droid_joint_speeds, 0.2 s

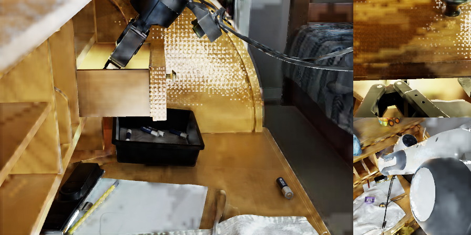R joints -47 33 40 -113 -8 172 -26, 737 -86 202, 57 17 -81, -28 96 0, 65. Camera 440 544 396, 26 -89 -37, -96 -28 0

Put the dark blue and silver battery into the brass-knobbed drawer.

[0.00, 0.00, 0.00, -0.01, 0.00, 0.00, -0.01, 0.21]
